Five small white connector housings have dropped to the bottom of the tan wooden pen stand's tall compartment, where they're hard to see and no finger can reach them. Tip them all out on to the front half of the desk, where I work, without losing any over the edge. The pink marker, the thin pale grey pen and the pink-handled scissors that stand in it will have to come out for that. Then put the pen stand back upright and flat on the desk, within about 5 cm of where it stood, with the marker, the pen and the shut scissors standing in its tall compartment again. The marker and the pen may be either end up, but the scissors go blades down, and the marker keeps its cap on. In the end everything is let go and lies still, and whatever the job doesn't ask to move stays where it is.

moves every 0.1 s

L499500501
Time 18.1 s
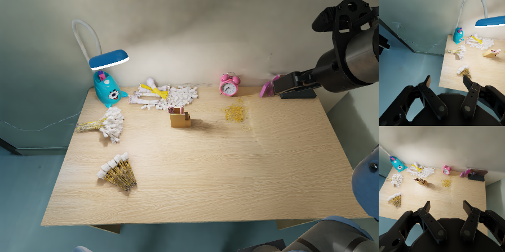C556 R562586335489587549598500521087 L383587297489588547598502520088

L498502505
L495503511500501501500
L493505518501501502500
L492508524
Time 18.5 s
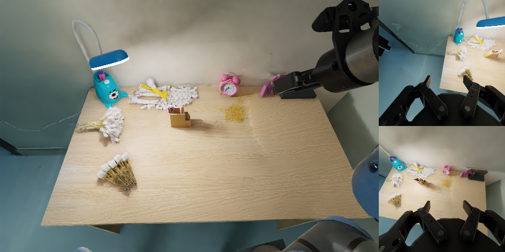C556 R562586335489587549598500521087 L381588301488587548598504519088

L492511531502501502500
L493513537502502502500
L495515543503502503500
L498518548503502503500
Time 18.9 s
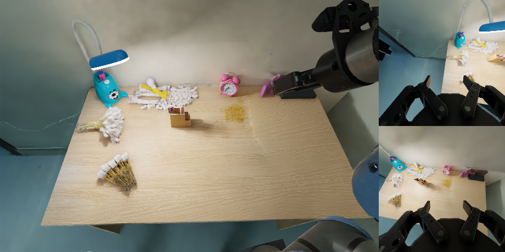C556 R562586335489587549598500521087 L379593314486585550598506517088

L503522553504502503500
L509525557505502503500
L517528560506502502500
L524530561506503502500
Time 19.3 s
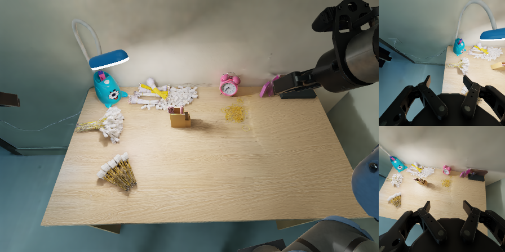C556 R562586335489587549598500521087 L382602335484581556598509515088

L532532561507503502500
L540535560508503501500
L549537557509503500500
L557538553509503499500
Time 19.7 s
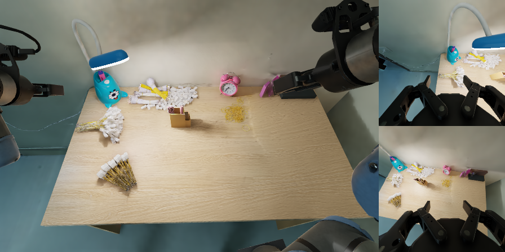C556 R562586335489587549598500521087 L394612354485576564599509513088

L564539547509503499500
L569540540509503498500
L573540532510503497500
L576539525510503496500
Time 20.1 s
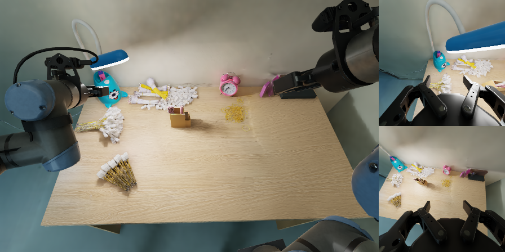C556 R562586335489587549598500521087 L421628371490566574599505509088

L577538517510504495500
L577537510509504495500
L575535502509504494500
L572533496508503494500
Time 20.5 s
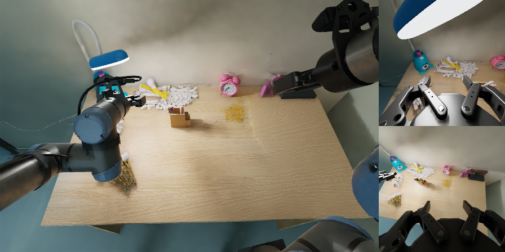C556 R562586335489587549598500521087 L449641375497557582600497505088

L566531491507503493500
L561528488506503494500
L554524485506503494500
L547521484505503495500
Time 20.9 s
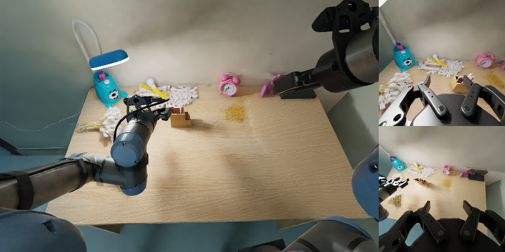C556 R562586335489587549598500521087 L470650370505550586599490501088

L539518484505503495500
L531514486503502496500
L522510489503502497500
L513506493
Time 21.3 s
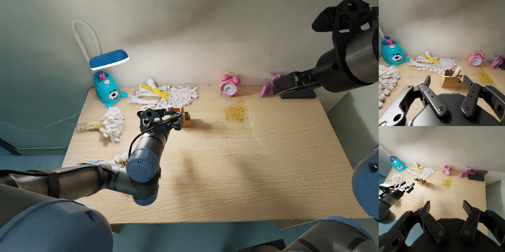C556 R562586335489587549598500521087 L481655366509546588599485497088

L506504497
L503502499
hold
hold
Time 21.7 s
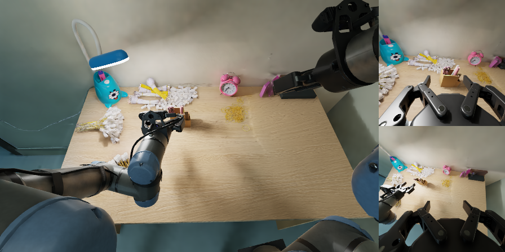C556 R562586335489587549598500521087 L482656365510546588599485497088

hold
L501501504500500500460
L502503508500500501460
L503505512500501501460
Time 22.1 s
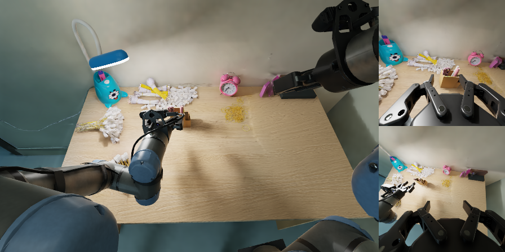C556 R562586335489587549598500521087 L482656367510546588599485497064

L503506512500501502469
L503505511500501502483
L502505511500500502493
L503506511500501502500
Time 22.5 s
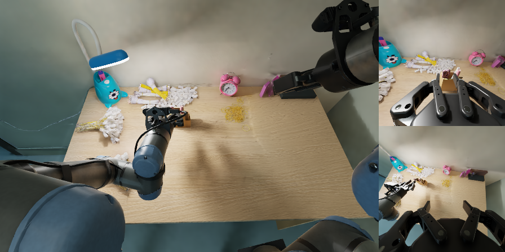C556 R562586335489587549598500521087 L483658371509546588599488496040

L503506512
L503506511
L501506511
L501507511
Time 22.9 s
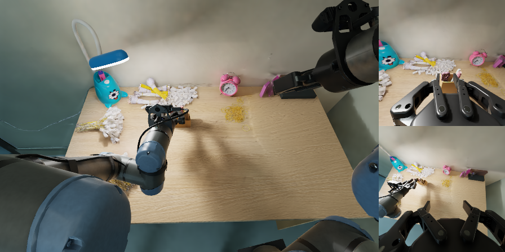C556 R562586335489587549598500521087 L484660375510546588599488495039

L500507511
L500506510
L500504508
L500503505
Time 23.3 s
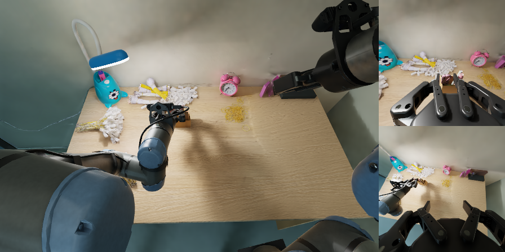C556 R562586335489587549598500521087 L484661378510546588599488495039

L500502503
L499502501499500501461
L499501501499500501461
L499501500500500501463
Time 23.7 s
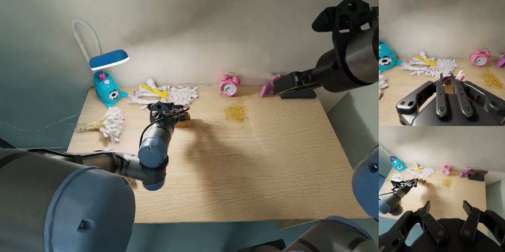C556 R562586335489587549598500521087 L484662379509547588599489495023

L500498501500500500478
L500499500500500500478
L500501500499500500478
L499494500
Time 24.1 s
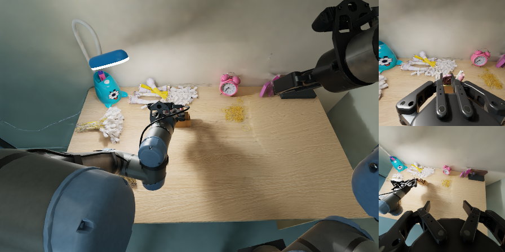C556 R562586335489587549598500521087 L484662379509547588599489495023

L498488500
L498484499
L498484499
L498484499
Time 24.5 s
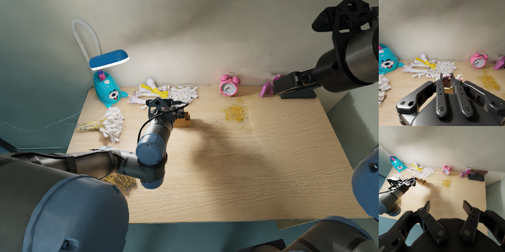C556 R562586335489587549598500521087 L484656379509546588599489495023

L498484499
L498485499
L498485499
L497485500
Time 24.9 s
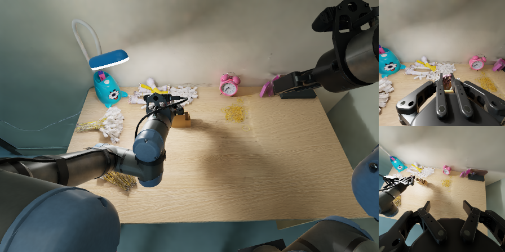C556 R562586335489587549598500521087 L483651379509546588599489495023

L498484499
L498484499
L498484499
L498485500
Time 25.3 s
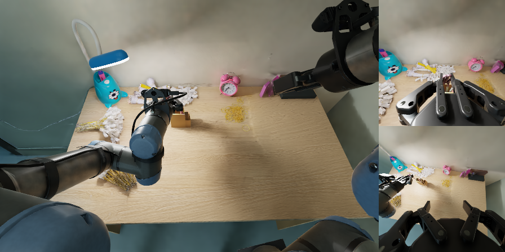C556 R562586335489587549598500521087 L482645378509547588599489495023

L498484500
L498484500
L498483499
L498484500
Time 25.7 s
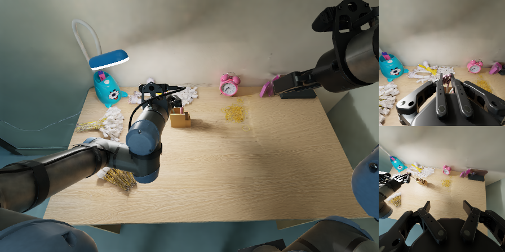C556 R562586335489587549598500521087 L482640378509547588599489495023

L498483500
L498484500
L498484499
L498484499
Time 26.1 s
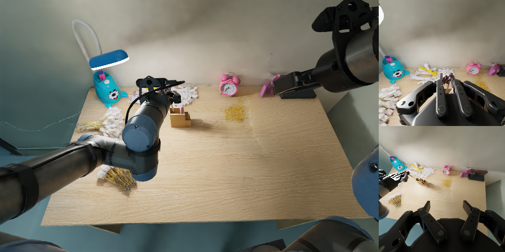C556 R562586335489587549598500521087 L481634378509547588599489495023

L498483500
L499489500
L499495500
hold
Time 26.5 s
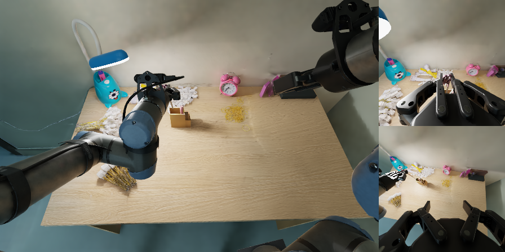C556 R562586335489587549598500521087 L481630378509547588599489495023

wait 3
L496501499
L486503497499503501490
L472506492497506502490
L459508486496510503490
L452509478495512502490
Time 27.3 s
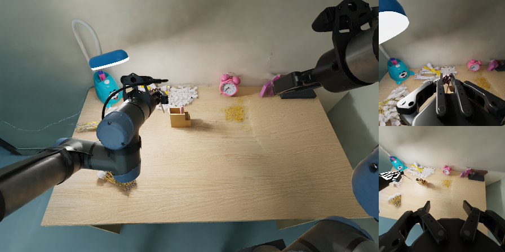C556 R562586335489587549598500521087 L470633374516550585599491487023

L449509470496513501490
L452507463498514500490
L457504458500514499490
L463501457502513498490
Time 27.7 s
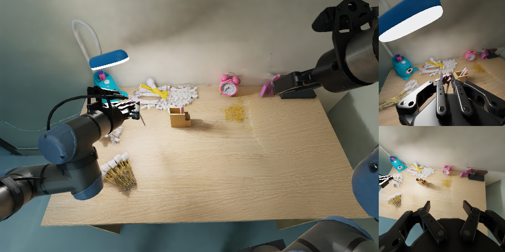C556 R562586335489587549598500521087 L454635360530552580595490470023

L471498458503512497490
L478497463504510497490
L485495471504507498490
L491497482503504499490
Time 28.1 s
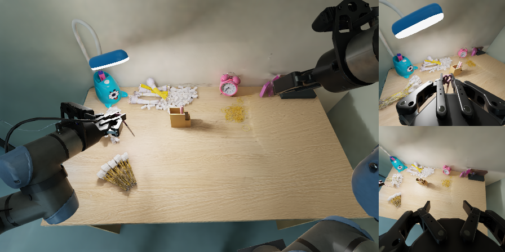C556 R562586335489587549598500521087 L446633348541547578591489459023

L497498492
hold
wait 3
R499501502
R495503508
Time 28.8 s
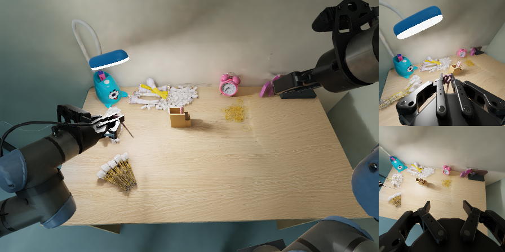C556 R562586335489587549598500521087 L445633347542546578590490458023

R489507517502500500500
R483512526503500499500
R477517533504500499500
R472521538505500499500
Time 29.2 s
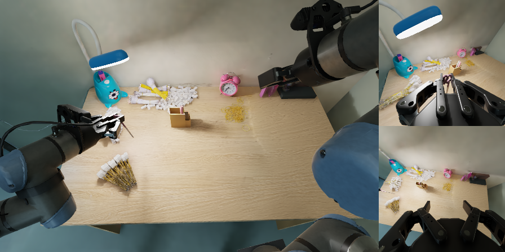C556 R557590343490585552598499521087 L446633347542546578590489458023

R467525542506500499500
R462529544506500499500
R458533545506500499500
R455538543507501500500
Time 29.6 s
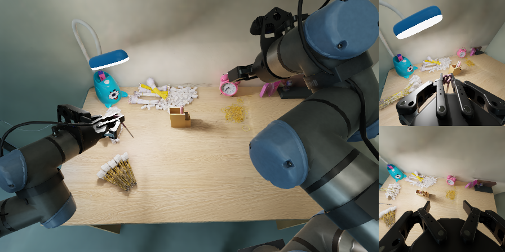C556 R541601360490580559598496521087 L446633347542546578590489458023

R453542540508501500500
R452544535508501500500
R451546530509500500500
R452548525509500501500
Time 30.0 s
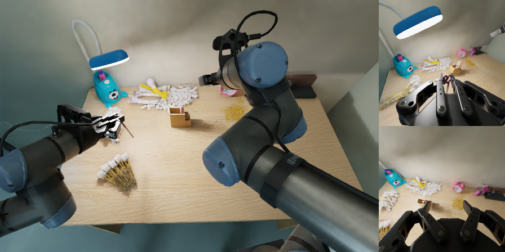C556 R524616373491573568598495519087 L446633347542546578590489458023

R454549519509500502500
R458548513508501503500
R462547507508501503500
R466545502508501503500
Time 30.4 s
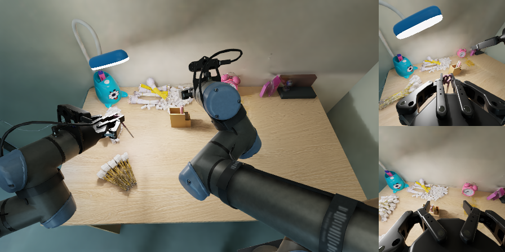C556 R510631377489566574598496518087 L446633347542546578590489458022

R470542497508501503500
R474539494508501503500
R479535491507501503500
R483532490506500503500
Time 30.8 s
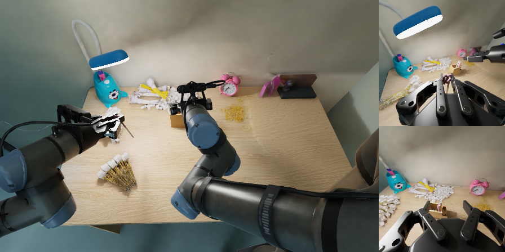C556 R500647375487557581599499516087 L446633347542546578590489458022

R487527489505500504500
R491523489505500503500
R494519489504501503500
R495515491503501502500
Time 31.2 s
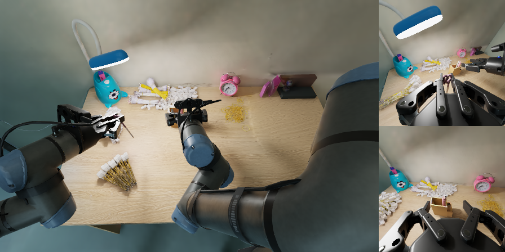C556 R497655371485551584599502516087 L446633347542546578590489458022

R497511493502500502500
R498506496
R500503498
hold
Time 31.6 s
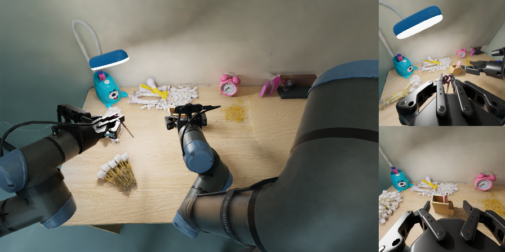C556 R496657370484550585599503516087 L446633347542546578590489458022

hold
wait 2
R499503504501500500460
R498506509501500499460
R497508514500500499460
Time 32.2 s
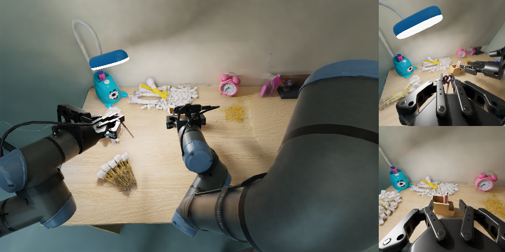C556 R496658372485550585599502516062 L446633347542546578590489458022

R498507515500500499465
R498507514500500500482
R498507514500500500489
R498506511
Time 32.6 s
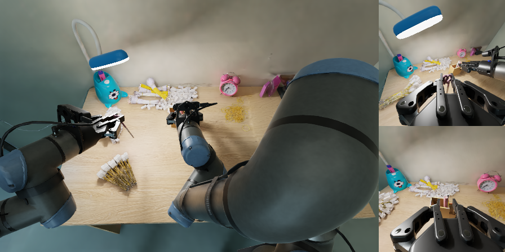C556 R495661377485550585599502517036 L446633347542546578590489458022

R498504509
R499502505
R500501504
R500500502500500499464
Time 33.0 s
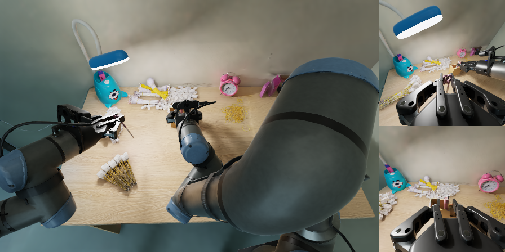C556 R494662378485550585599502517036 L446633347542546578590489458022

R500500501500500499464
R500500501500500500464
R499499500500500501481
R500499500500500500486
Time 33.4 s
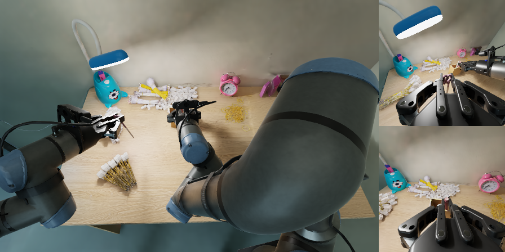C556 R494662379485550585599502517013 L446633347542546578590489458022

R501500500500500499486
R500494500500500500486
R500489500
R500484500
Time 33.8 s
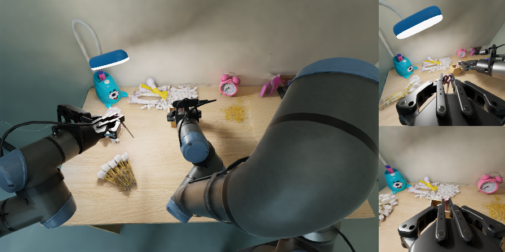C556 R495660379485550585599502517013 L446633347542546578590489458022

R500484500
R500484501
R500484501
R500484501
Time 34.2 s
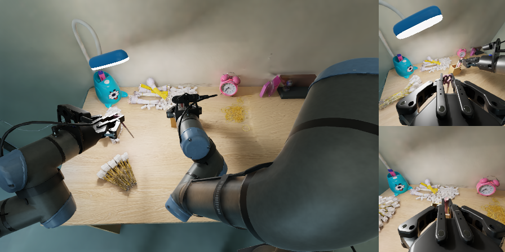C556 R495654379485550585599502517013 L446633347542546578590489458022

R500484500
R501484500
R501483500
R500483500
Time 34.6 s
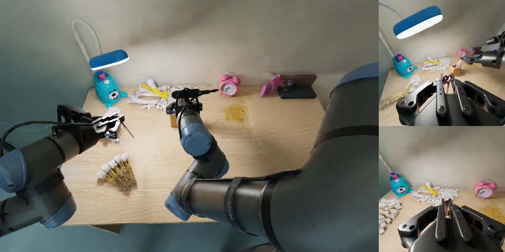C556 R495648379485550585599502517013 L446633347542546578590489458022

R500484500
R500484500
R500484500
R500483501
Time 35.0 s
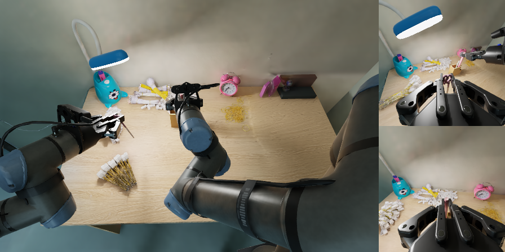C556 R495643378485550585599502517013 L446633347542546578590489458022

R500484501
R500484501
R501484500
R501484500494500499490
